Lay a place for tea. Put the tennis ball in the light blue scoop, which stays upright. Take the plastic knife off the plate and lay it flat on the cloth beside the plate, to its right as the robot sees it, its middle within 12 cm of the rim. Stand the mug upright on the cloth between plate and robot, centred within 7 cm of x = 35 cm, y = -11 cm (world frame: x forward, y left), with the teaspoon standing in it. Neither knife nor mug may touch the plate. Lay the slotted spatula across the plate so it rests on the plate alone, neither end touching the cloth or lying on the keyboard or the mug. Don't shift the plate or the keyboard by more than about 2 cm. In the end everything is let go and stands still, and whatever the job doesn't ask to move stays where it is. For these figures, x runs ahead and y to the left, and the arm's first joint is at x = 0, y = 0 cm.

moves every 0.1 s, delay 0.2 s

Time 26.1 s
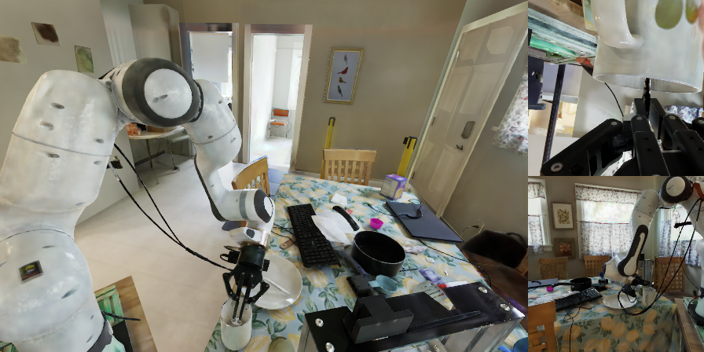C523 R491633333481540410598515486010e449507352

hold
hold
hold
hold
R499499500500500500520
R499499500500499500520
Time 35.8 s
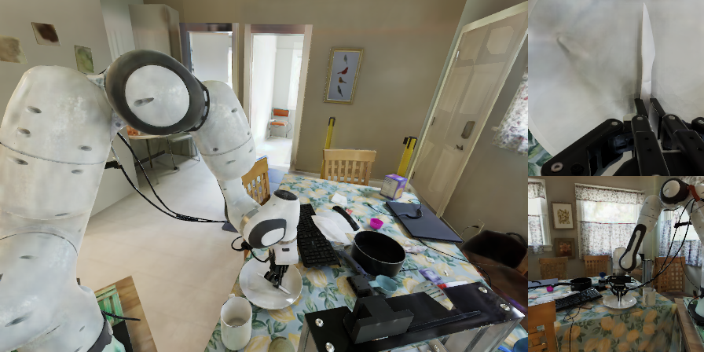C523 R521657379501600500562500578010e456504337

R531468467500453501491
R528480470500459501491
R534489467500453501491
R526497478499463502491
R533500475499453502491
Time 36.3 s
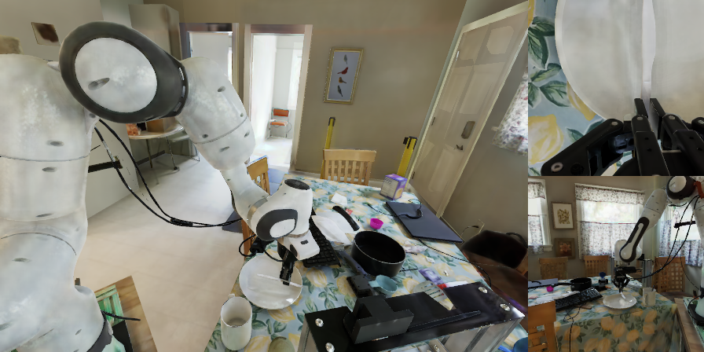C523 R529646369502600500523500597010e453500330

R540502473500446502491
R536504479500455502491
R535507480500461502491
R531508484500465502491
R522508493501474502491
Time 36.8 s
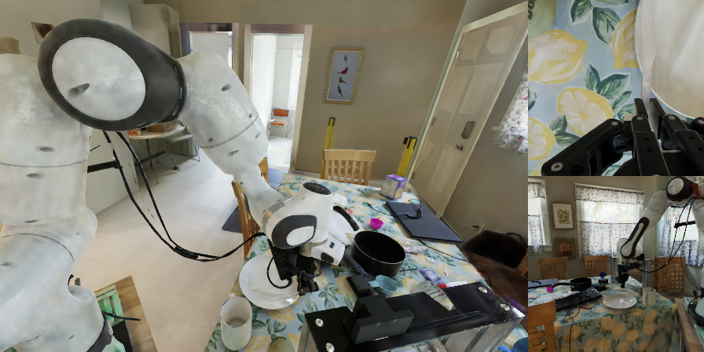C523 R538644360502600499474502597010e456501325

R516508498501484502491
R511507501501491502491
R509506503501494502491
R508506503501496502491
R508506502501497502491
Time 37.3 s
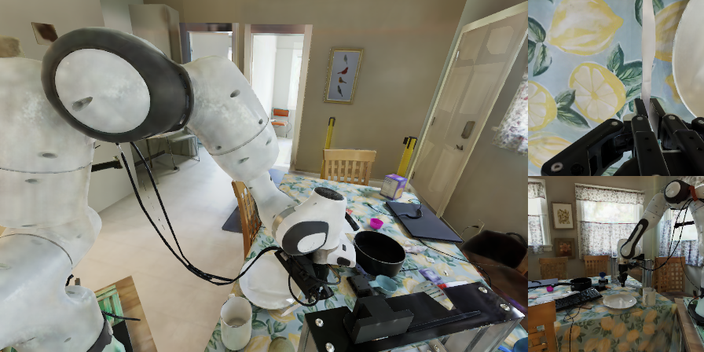C523 R543644356502600499452502588010e460503322

R508506501
R506505500
R504503500
hold
hold
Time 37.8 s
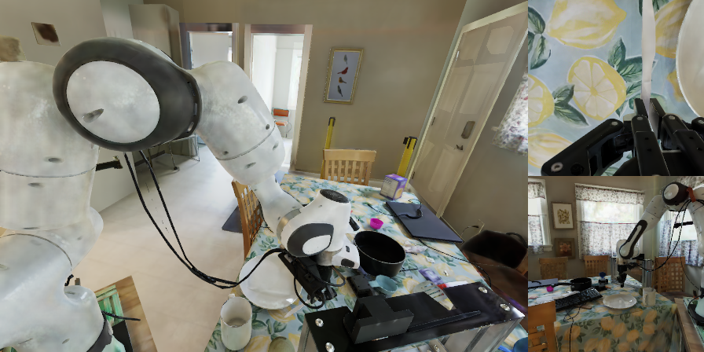C523 R545646357500600500450500587010e462504322

R498498501
R498498500
R498498499
R498498499
R498498499
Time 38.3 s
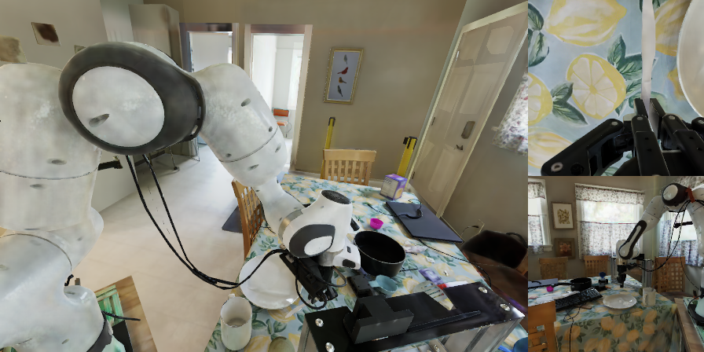C523 R545646357500600500449500586010e463505322

R498498499
R498498499
R498498499
R498514498
R499530497
R499537497
R502541499
R503536501
R505530503
R507522504
R508517504
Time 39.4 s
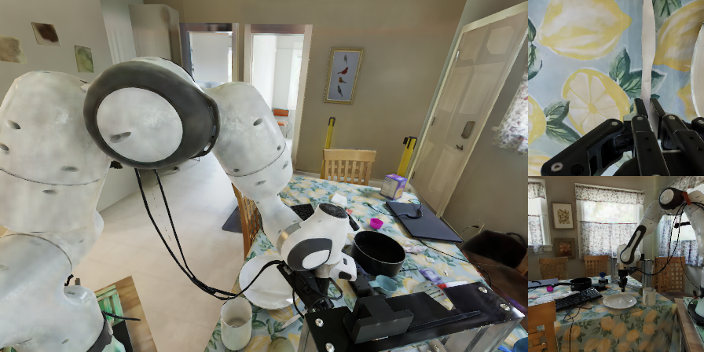C523 R543655355498600499449500586010e467509322

R509513504
R509511504
R509510504
R508509504
R508509504
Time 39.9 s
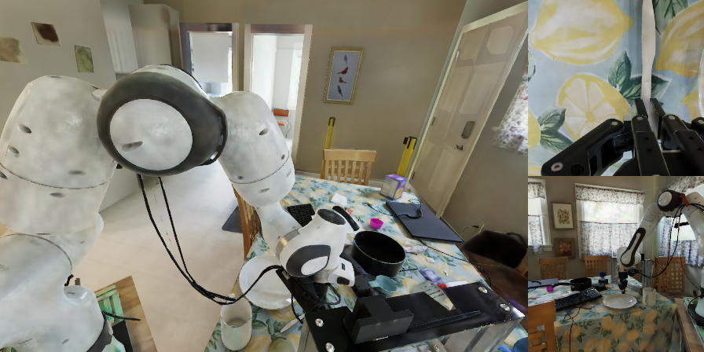C523 R543659355498600500449499586010e469511322

R508509504
R508509504
R507508504
R505506503
R503503501
hold
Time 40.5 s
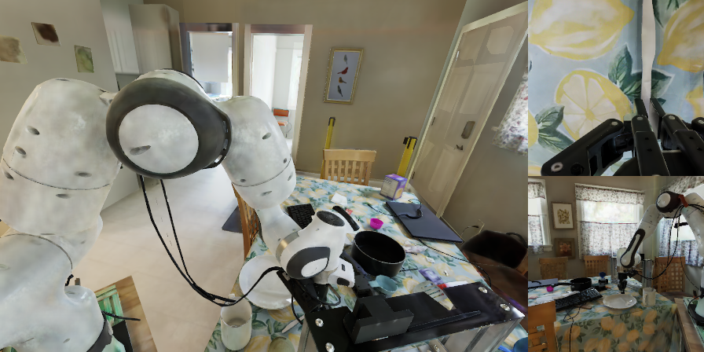C523 R544661356500600500450500586010e470512323

hold
R500498499
R499498500
R498498500
R498498500
R498498500
R498498500
R498498500
R498498500
R498498500500499500514
R498498500500499500513
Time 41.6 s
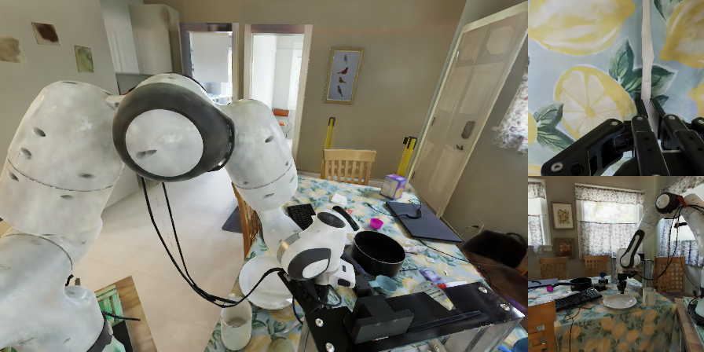C523 R546661357500600500450500587010e471513323

R498498500500500500512
R498498500
R498498500
R498499500
R498499499
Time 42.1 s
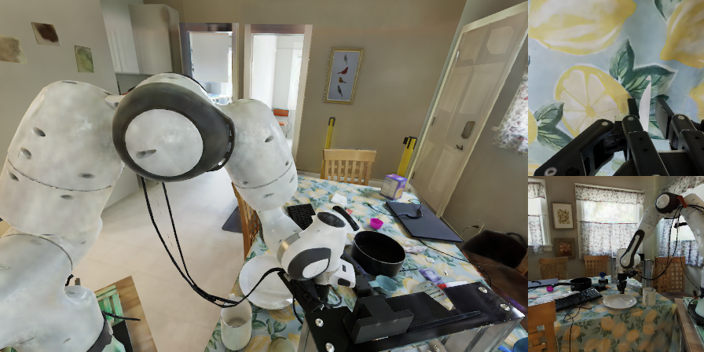C523 R546661357500600500450500586023e471513323

R497500499
R497500499
hold
hold
R500487500
R501475500
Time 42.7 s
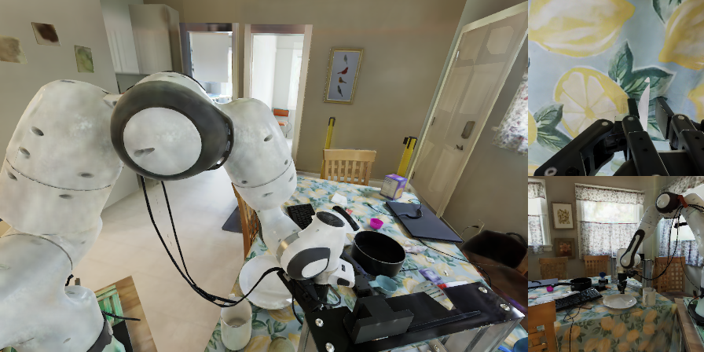C523 R545661356500600500450500586023e470511323

R498458500500501500500
R495445499500503501500
R481440499502512501508
R468439499504521500508
R450443498506533499518
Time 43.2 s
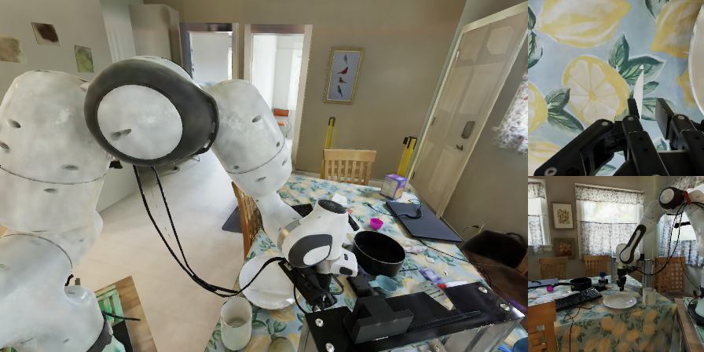C523 R546648357501600500452501588025e462505322

R436445496507543498512
R434459482507552496524
R438471470507558493515
R451494451506563490530
R463512437505565488521
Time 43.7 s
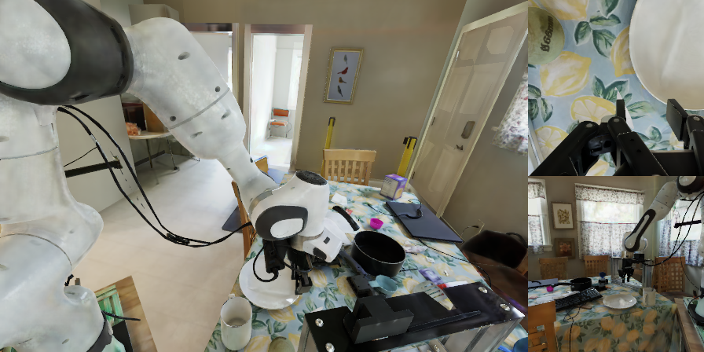C523 R530632357504600505497495600047e443494320

R477526431504560489523
R488532430502554490515
R496529445502541492512
R503525459502532494500e532508481
R507518476503522496500
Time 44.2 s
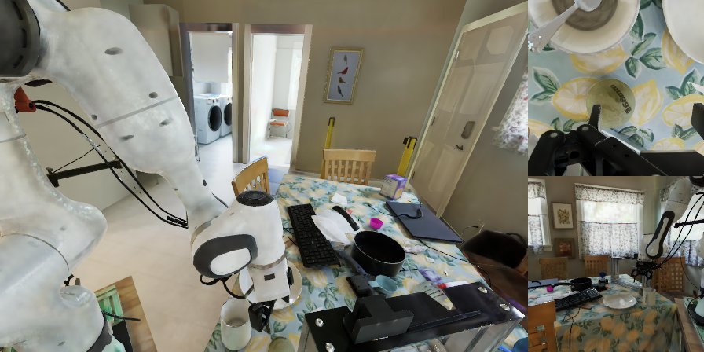C523 R516638333521598498566488574084e430489316

R509514487503514497500
R511508496503507499500
R514504500502503499500
R516502501
R515502501
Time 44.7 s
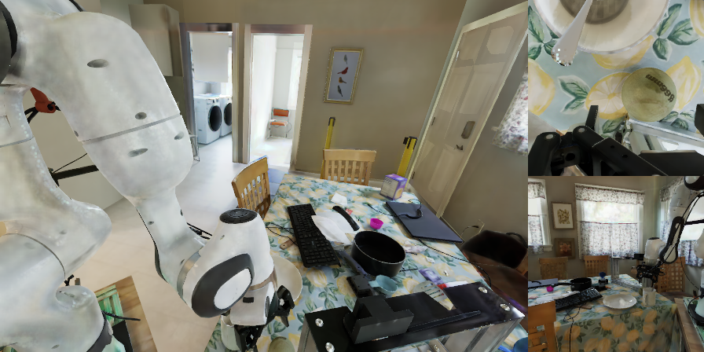C523 R513642326523597495578485560088e434490313

R515503501
R512503501
R509504500
R505503500
R502502499
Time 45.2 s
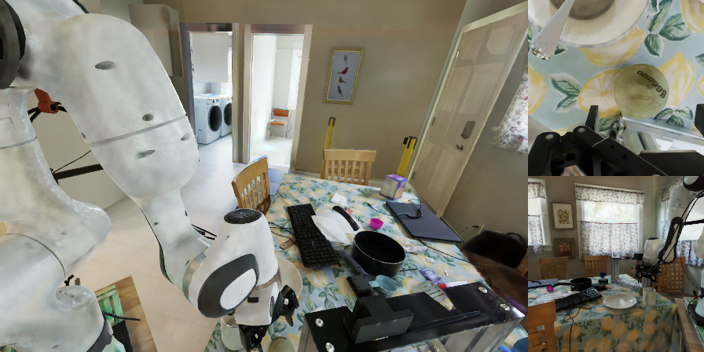C523 R517641327524597495579484559088e436491313

hold
R498499500
R498498500
R498498500
R498498500
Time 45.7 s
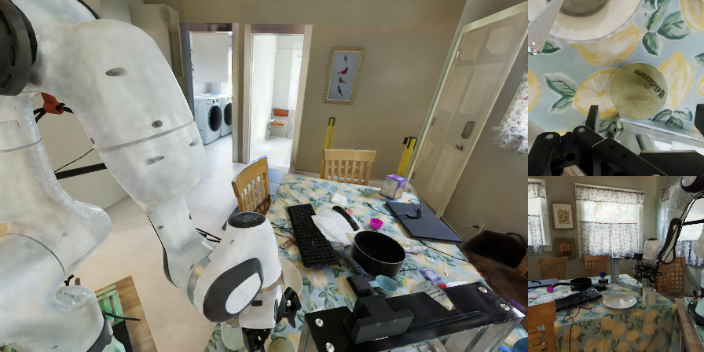C523 R518643327523597496579484559088e439492312

R498498500
R498498500
R498498500
R498498500
R501508499
R503517498
R504517498
R508523500
R511525503
R512526505
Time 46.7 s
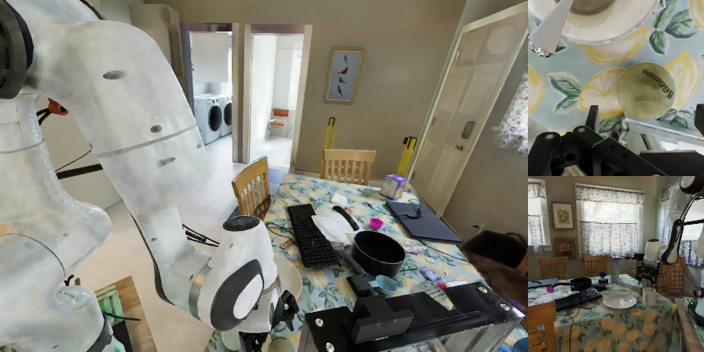C523 R517645325525597495579483560088e442493311

R511525505
R511522505
R510520504
R510518504
R509518503
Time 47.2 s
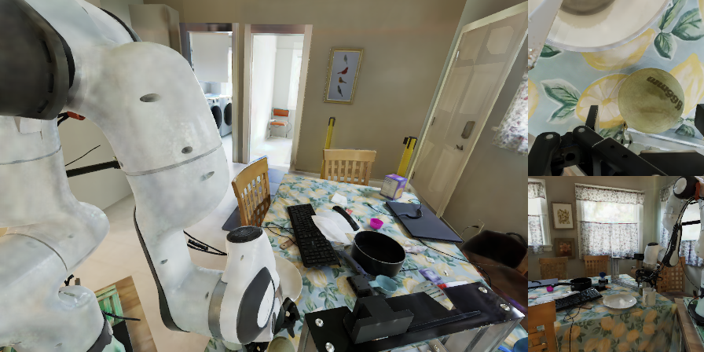C523 R518651325524597495579483559088e449496310

R509517503
R508515503
R507512504
R506509504
R506508504
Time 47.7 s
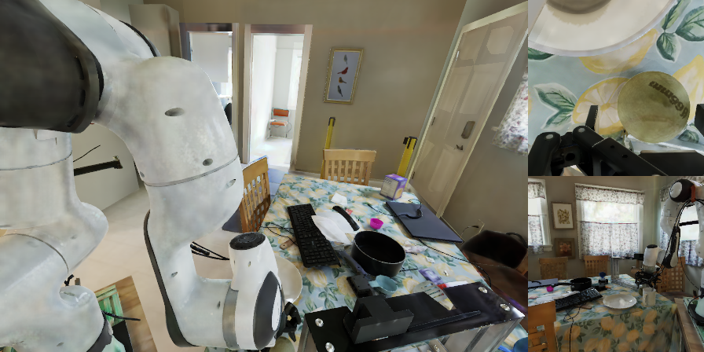C523 R519654325524597495579483559088e453498311

R505507503
R505506503
R504506503
R503505502
R502503501
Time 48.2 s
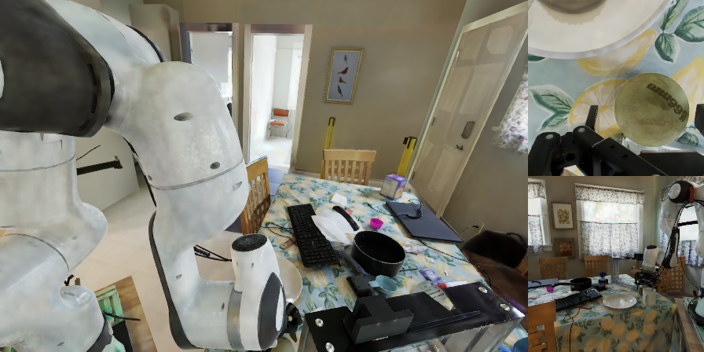C523 R520655325524597495579483559088e455499311

hold
hold
hold
R499498500
R499498500
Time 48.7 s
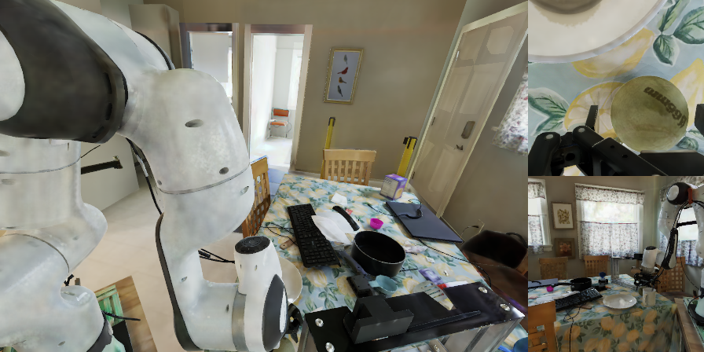C523 R521656326523597496579484560088e457500311

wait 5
R499498500500500500460
R499498500500500500460
R499498500500500500460
R499498500500500500460
R498499500500500500460
R498499500500499500460
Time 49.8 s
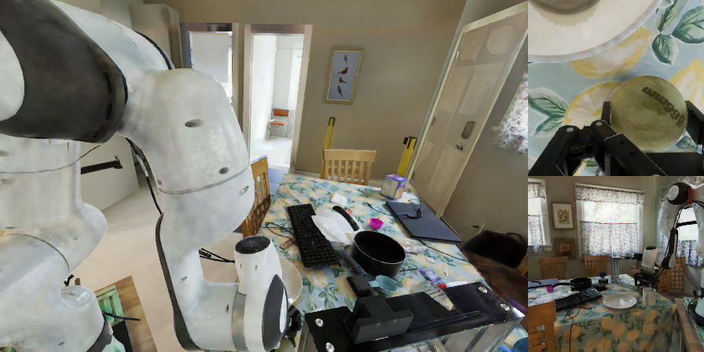C523 R521656326524597496579483559067e457500311

R498499500500499500460
hold
hold
hold
hold
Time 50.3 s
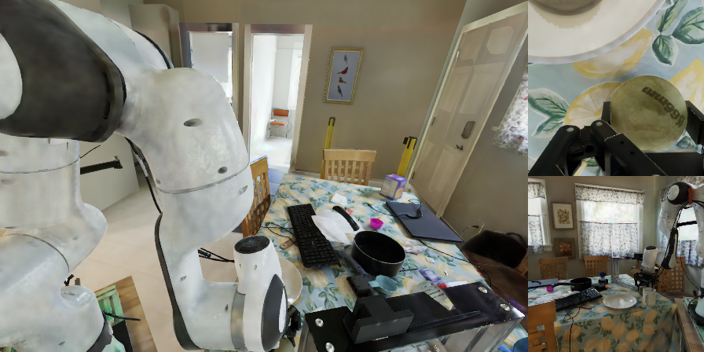C523 R521656326523597496579483559067e456500311

R497488500
R494475501
R496460512498495501490
R498449520495491501490
R506447535489482502490
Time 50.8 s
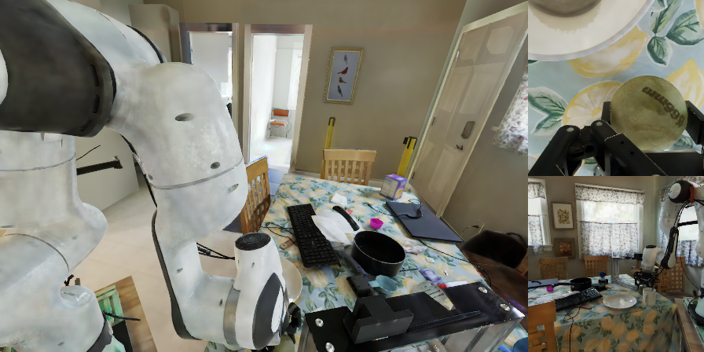C523 R521652328523597498578482560067e451497312

R513448549485475503490
R530456555483467503490
R548465555484462502490
R568476549486458501490
R581487545488456500490
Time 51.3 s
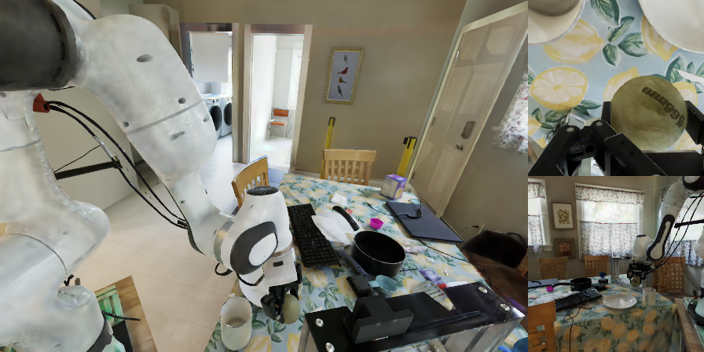C523 R526635343524597492558492581067e438492317

R590498541490454500490
R595507539491453500490
R598513536492453500490
R601516535493453499490
R602519534494454498490e580557489
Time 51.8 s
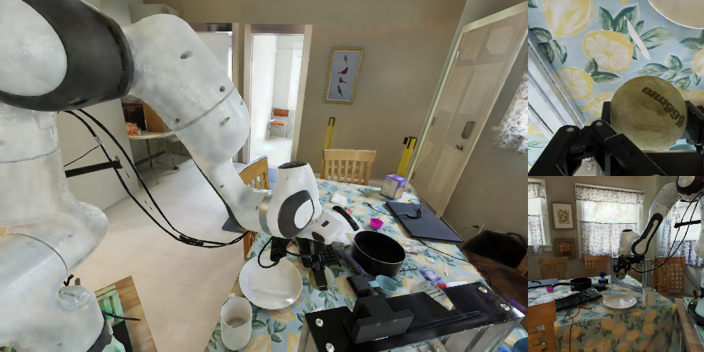C523 R555625359534594495497507600067e451498317

R603521533496455498490e579566487
R602526534498456498490
R601531535499457499490
R597536534501461500490
R594541532502464501490
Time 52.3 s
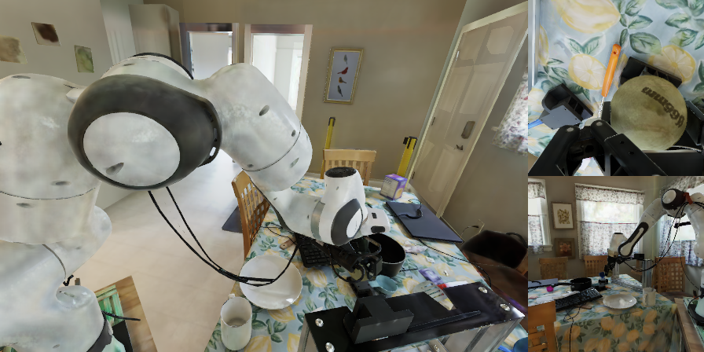C523 R584627368538592507446516583067e471512314

R580541527504472502490
R566539521504479503490
R545532513504489503490
R529525507504495503490
R517519505503499503490
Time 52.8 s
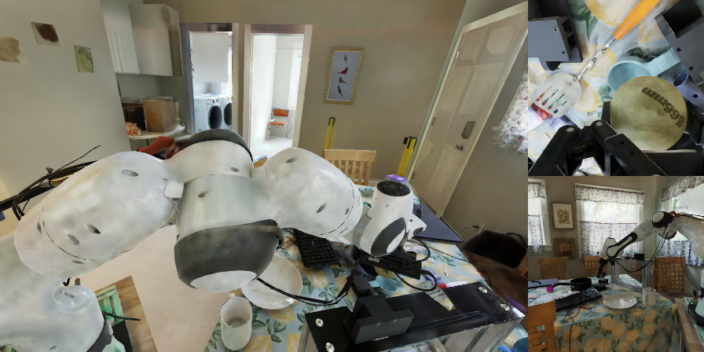C523 R611635378532592521416518551067e489538312

R510515504502501503490
R506513503501502503490
R504514502501502503490
R504512501501502502490
R506507499
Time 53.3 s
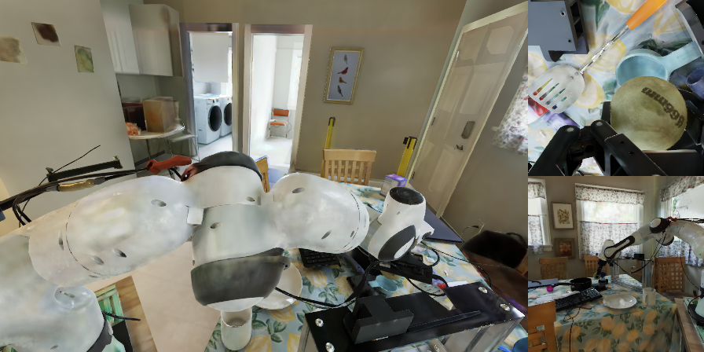C523 R614638380531592523415516549067e492547313

R506502497
R504498497
R502496498
R499497500
R498498501
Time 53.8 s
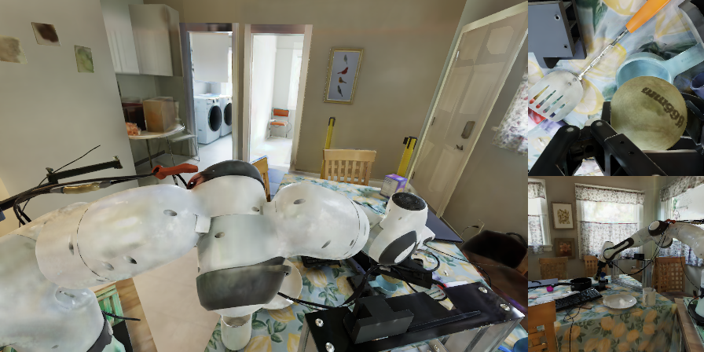C523 R616640379530592524415515551067e493550314

R497499500
R497499499
R498499499
R498499498
R498499498
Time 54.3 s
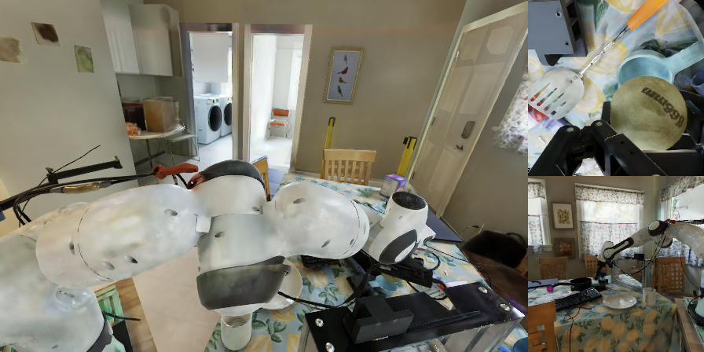C523 R616640380530592524415515551067e493551314

R498499498
R498499498
R498499498
R500510501
R501519503
R503526505
R505530506
R507526507
R512522507
R514517506501501497490
R516515506501501497490
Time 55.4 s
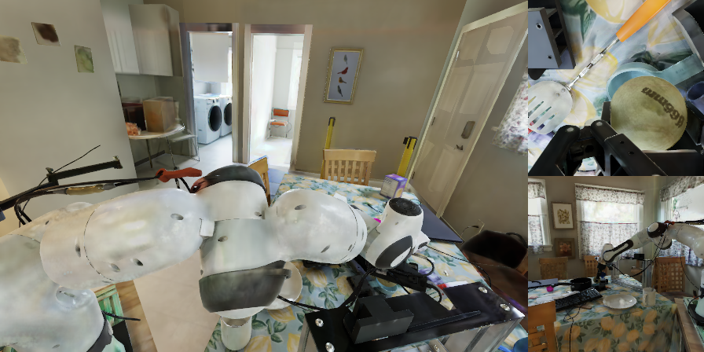C523 R614646380528593523415513550067e493553315

R515515505501501497490
R514513504501501497490
R514514504
R514514504
R513513504
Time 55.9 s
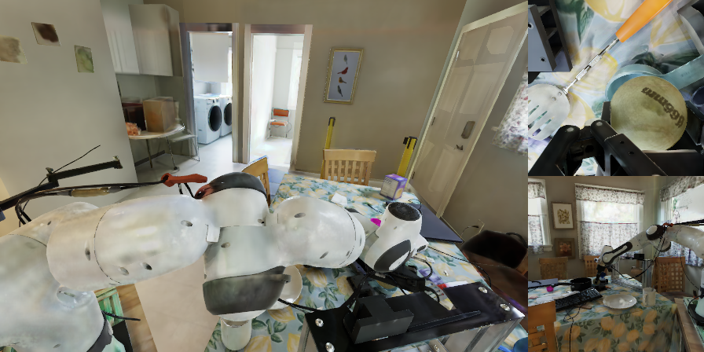C523 R615650381528593524415513551067e494557317

R512511504
R510509503
R510508502
R509507502
R509507501
